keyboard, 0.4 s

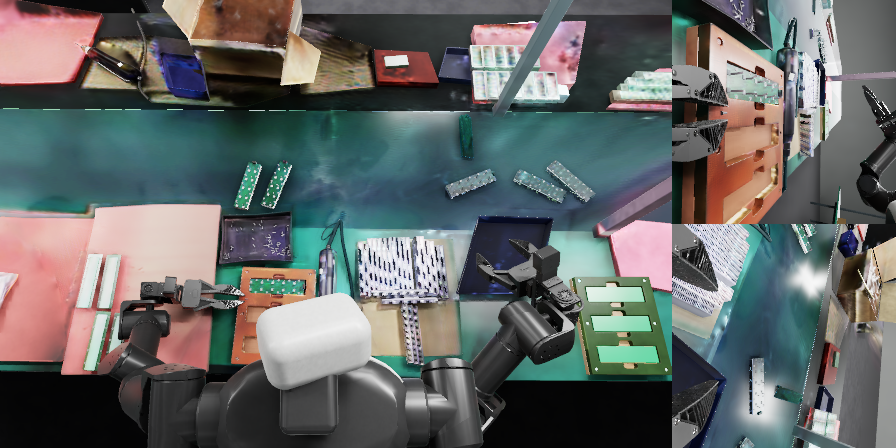R 396 1100 349, -33 56 76, 92 1 39, 92. L -294 1294 250, 97 24 -3, -3 0 -100, 13. Camera 1337, -1 94 35, 100 1 0

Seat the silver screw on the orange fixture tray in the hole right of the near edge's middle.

L> d1 f1 x13
